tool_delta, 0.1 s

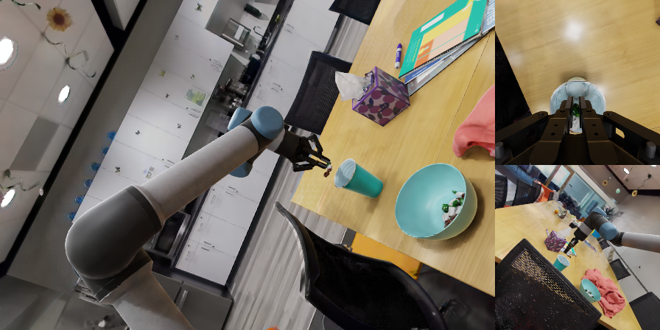R -252 389 827, 0 100 0, 99 0 17, 7. Camera 568, -40 21 90, 46 89 0

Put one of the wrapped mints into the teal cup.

R498504510500500500493
